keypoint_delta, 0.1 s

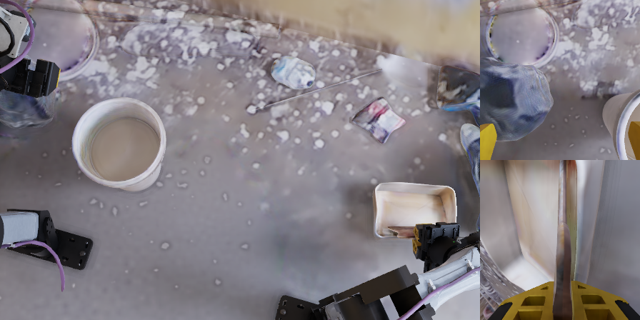R 365 1210 194, -24 85 46, -4 47 -88, 6. L -392 993 468, 13 88 46, 96 1 -28, 93. Camera 1303, 0 96 28, 100 0 0

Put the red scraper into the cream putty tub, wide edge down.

R502507500504485533502520460 L500500500
